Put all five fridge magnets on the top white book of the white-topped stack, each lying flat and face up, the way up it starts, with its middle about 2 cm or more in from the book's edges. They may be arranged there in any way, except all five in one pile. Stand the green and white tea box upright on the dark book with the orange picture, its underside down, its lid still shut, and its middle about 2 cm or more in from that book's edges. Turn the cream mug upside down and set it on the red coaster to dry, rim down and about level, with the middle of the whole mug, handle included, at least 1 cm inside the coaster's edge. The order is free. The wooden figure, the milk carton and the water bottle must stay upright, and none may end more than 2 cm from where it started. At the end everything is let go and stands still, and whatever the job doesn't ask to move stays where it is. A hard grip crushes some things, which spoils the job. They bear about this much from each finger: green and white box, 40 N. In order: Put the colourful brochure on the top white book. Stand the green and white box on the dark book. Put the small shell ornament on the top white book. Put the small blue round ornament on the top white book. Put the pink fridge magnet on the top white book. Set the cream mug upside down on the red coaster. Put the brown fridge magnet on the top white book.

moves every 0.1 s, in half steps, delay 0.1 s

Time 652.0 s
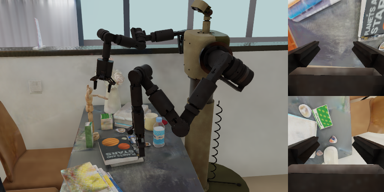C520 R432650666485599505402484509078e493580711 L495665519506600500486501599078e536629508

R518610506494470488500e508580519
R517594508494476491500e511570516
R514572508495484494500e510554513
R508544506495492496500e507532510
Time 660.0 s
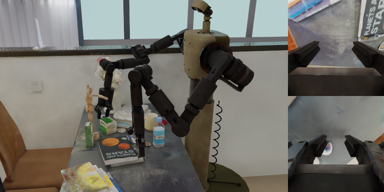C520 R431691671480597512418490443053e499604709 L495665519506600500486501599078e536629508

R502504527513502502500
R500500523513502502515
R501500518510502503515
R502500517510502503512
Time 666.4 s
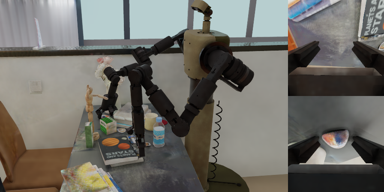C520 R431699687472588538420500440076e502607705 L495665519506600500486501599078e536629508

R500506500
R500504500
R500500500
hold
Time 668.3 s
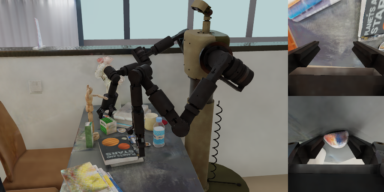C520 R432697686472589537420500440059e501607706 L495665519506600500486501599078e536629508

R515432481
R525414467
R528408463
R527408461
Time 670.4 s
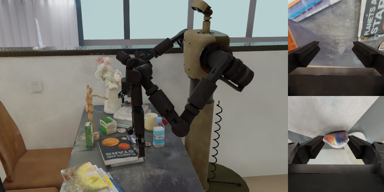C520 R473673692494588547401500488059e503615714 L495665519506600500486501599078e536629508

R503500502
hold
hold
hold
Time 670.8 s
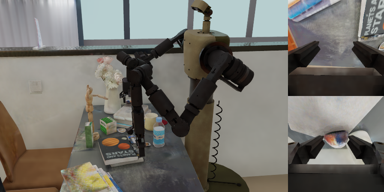C520 R474673693495588547401500490059e504617714 L495665519506600500486501599078e536629508

R500506500
R500512500
R502514501
R500514500
R500516500
R500516500
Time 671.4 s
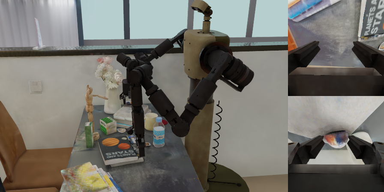C520 R474676693495588547401500490059e504618715 L495665519506600500486501599078e536629508

R500508500500500500514
R500502500500500500512
R500500500500500500509
hold
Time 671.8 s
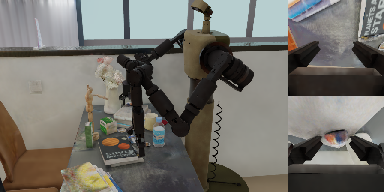C520 R474677693495588547401500489069e505618715 L495665519506600500486501599078e536629508

hold
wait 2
R500470500500500500505
R500440500500500500505
R500430500500500500508
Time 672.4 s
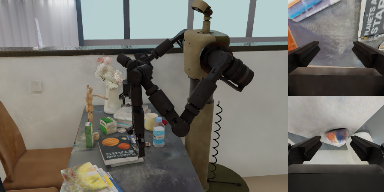C520 R475672694495588547401500490071e503616715 L495665519506600500486501599078e536629508

R500430500500500500507e474454501
R498462499499500502505e482468504
R498490499
hold
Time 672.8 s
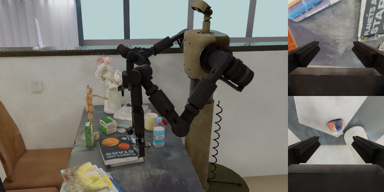C520 R474662693495588546401499490076e500610715 L495665519506600500486501599078e536629508

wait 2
L496502505e500500500
L484506515502504504500e498500503
L467512530504510508500e498500506
L452518546504514511500e494500508
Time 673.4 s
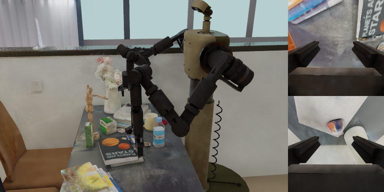C520 R474663693495588546401499490076e500610715 L491666523503600502489499599078e535629508

L440522562505518514500e492500511
L432524576505522516500e492500514
L427526590507524520500e491500516
L424528603509528522500e492500517
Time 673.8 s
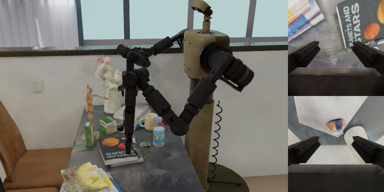C520 R474663693495588546401499490076e500610715 L476672539491599506505494600078e534629511

L424528613509530522500e490500520
L428528621509532524500e489500522
L434526630508534526500e491500521
L442522636509534527500e490500523
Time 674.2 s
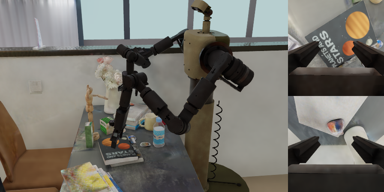C520 R474663693495588546401499490076e500610715 L460678565476596517531491595078e532629515

L453522638511536526500e490500523
L463518635511534526500e490500523
L474512633509532524500e490500523
L486510628509532524500e492498524
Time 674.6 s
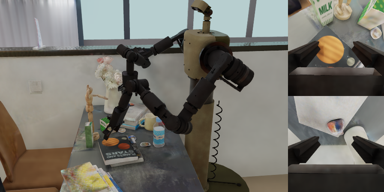C520 R474663693495588546401499490076e500610715 L452683595465588531556493582078e530629520

L493508618509532522500e494500521
L499504604508528519500e493498520
L506504588508522516500e496500515
L510502570506518512500e498500513
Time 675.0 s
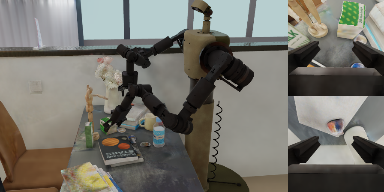C520 R474663693495588546401499490076e500610715 L452684617460580545573498568078e529629524

L510500550503514510500e497500510
L505500529502508507500e499500504
L500500510e500500500
L499500502
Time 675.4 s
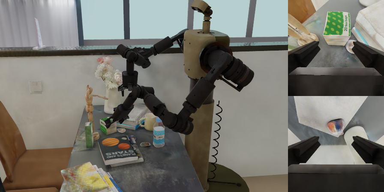C520 R474663693495588546401499490076e500610715 L453684625459577549578501563078e528629526

hold
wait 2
L496504509500504500500
L493508520500508500500
L491514518e511518536
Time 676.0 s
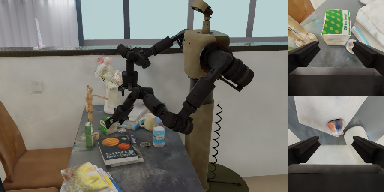C520 R474663693495588546401499490076e500610715 L452686627461577550579501561078e528630528

L489516517e519528545
L493520520
L492520517
L490518513e513516535
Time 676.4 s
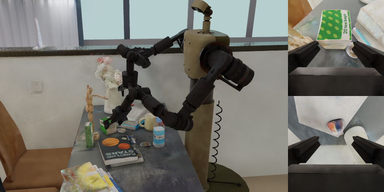C520 R474663693495588546401499490076e500610715 L450689630461577550580501560078e530632534

L490520513e517518538
L491520518
L492520517
L492518517
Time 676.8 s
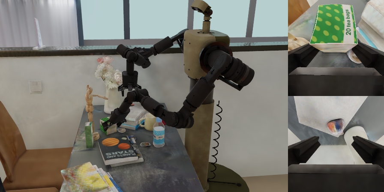C520 R474663693495588546401499490076e500610715 L448694633462577550580501560078e531634540

L492518517
L496510509500500500495
L499502502500500500495e506504509
L500500500500500500492e507506508
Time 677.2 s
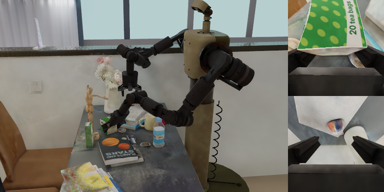C520 R474663693495588546401499490076e500610715 L446696635461577551580501560074e531633543

L500500500500500500492
L500500500500500500492
L500500500500500500492
L500500500500500500492
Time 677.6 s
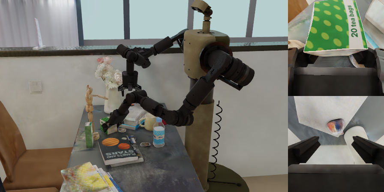C520 R474663693495588546401499490076e500610715 L446696635461577551580501560065e532634543

L500500500500500500495
L501500498500500500495
L502478497500500500506
L504458495
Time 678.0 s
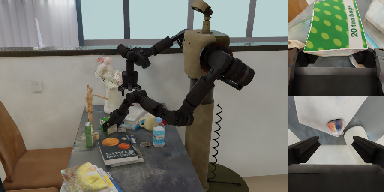C520 R474663693495588546401499490076e500610715 L447695635462578550580501560064e532634542

L516442479
L525434464
L531438456
L532438454
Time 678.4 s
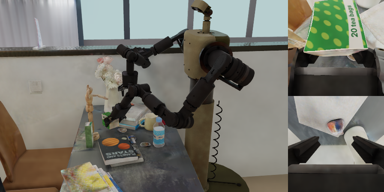C520 R474663693495588546401499490076e500610715 L451683630462577550580501560064e532634538

L516466472
L502492494e505504504
L500498500e506506509
hold
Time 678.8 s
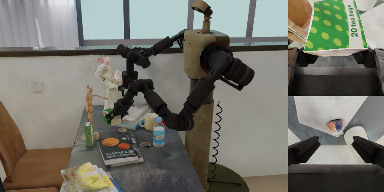C520 R474663693495588546401499490076e500610715 L454676625461577550580501560064e532634534

hold
hold
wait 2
L499506474501496498500e511508486
L499516406504486495500e538530451
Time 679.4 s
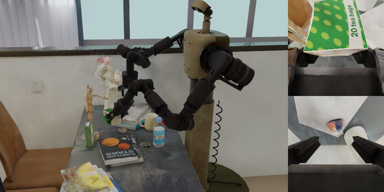C520 R474663693495588546401499490076e500610715 L454676624461577551579500561064e535636530

L498526330502474497500e571548416
L507528286500468500500e595548399
L518518298497472500500e591534406
L520514362494482501500e562518439
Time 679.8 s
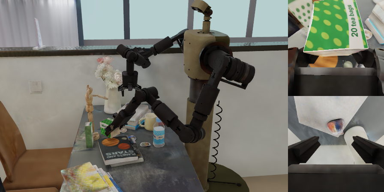C520 R474663693495588546401499490076e500610715 L455681584453578542565499576064e547643517

L508504446497494500500e525506477
L503502490
hold
hold
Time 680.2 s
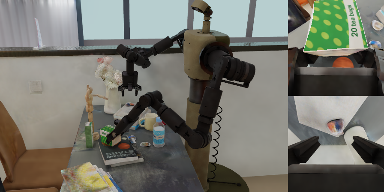C520 R474663693495588546401499490076e500610715 L457681577452578540563500577064e554645511

hold
L500502500
L500504500
L500506500
L500506500
L500504500
L500504500
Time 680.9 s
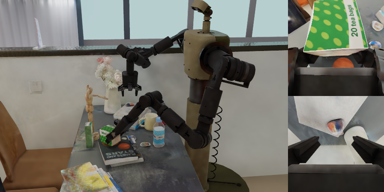C520 R474663693495588546401499490076e500610715 L457681577451577540564500577064e554645511

L500504500
L500506500
L500506500
L500504500
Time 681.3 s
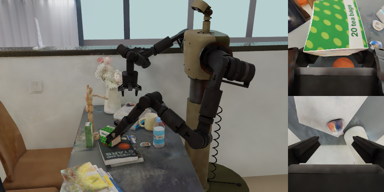C520 R474663693495588546401499490076e500610715 L457682577451577540564500577064e554645511

L500504500
L500506500
L500506500
L499504502
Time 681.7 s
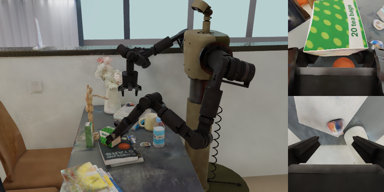C520 R474663693495588546401499490076e500610715 L456683578451577540564500577064e555645511

L500506500
L500506500
L500506500
L500500500
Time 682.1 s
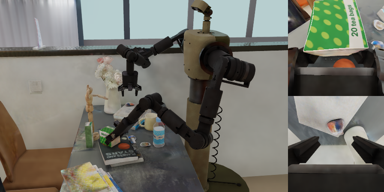C520 R474663693495588546401499490076e500610715 L456683578450577541564501577064e555645511

L500500500
hold
hold
L500502500500500500514
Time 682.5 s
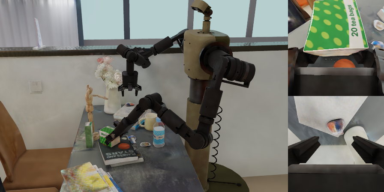C520 R474663693495588546401499490076e500610715 L456683578450577541564501577064e555645511

L500502500500500500514
L501502498500500500511
L500500500500500500505
hold
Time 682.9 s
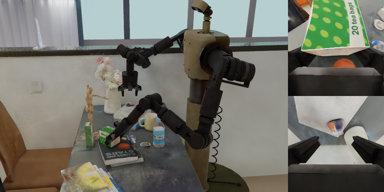C520 R474663693495588546401499490076e500610715 L456684578451577540564500577076e555645511

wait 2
L506498495498500496500
L513498490495500494500
L515496486492500491500
L516492485490500487500
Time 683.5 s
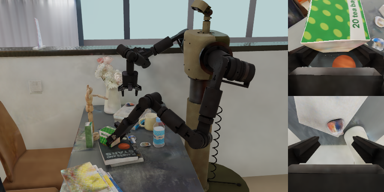C520 R474663693495588546401499490076e500610715 L459685575455581537563500577076e552644511

L519486485488500486500
L523482483485500484500
L525472481481500478500
L521460483481500475500
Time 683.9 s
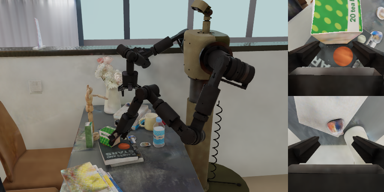C520 R474663693495588546401499490076e500610715 L464681571466590527563500578076e542637513

L514450485481502475500
L506440492481502478500
L501462498488500489500
L499488502
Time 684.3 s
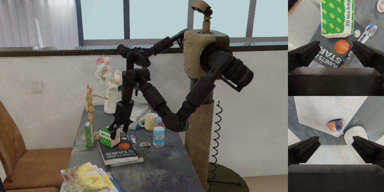C520 R474663693495588546401499490076e500610715 L465670570480597516563500577076e529627518

hold
hold
hold
R496506489497502500500e501498496
R484518455488510503500e502498484
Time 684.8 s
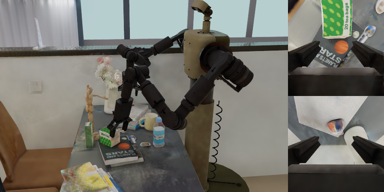C520 R474663693495589546400499491076e500610713 L465670570480597516563500577076e527625519

R471532413472518507500e505496471
R464540379464522508500e507494465
R461542357460528507500e508490456
R463538347455532506500e509490454
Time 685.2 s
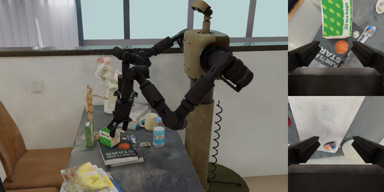C520 R467672669497597524401494510076e501609707 L465670570480597516563500577076e527625519

R468532350456534505500e511492458
R475524368463532502500e510490460
R483516397471524498500e509490469
R490508440484514498500e506494479
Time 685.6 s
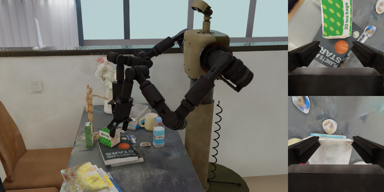C520 R461678641498600497406499534076e503607700 L465670570480597516563500577076e527625519

R497502478496506499500e503498492
R499500494
hold
hold
